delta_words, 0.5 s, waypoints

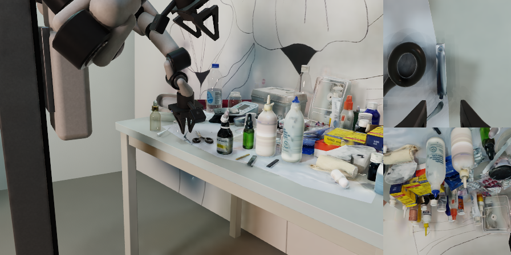R 35 32 990, 51 82 27, -44 -3 90, 89. L -14 356 1260, 3 98 20, -90 11 -42, 23. Camera 401, 0 27 96, 100 -1 0

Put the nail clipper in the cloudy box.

L right 1 down 32 away 6 tipaway 1 tipleft 2 close 1
